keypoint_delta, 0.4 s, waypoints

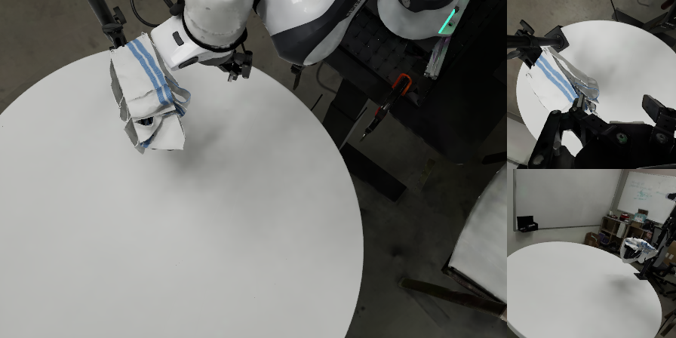R -82 1000 357, -14 99 -1, 96 14 -25, 84. Camera 1315, 0 98 18, 100 0 0

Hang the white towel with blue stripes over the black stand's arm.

R500499502503500499494500500
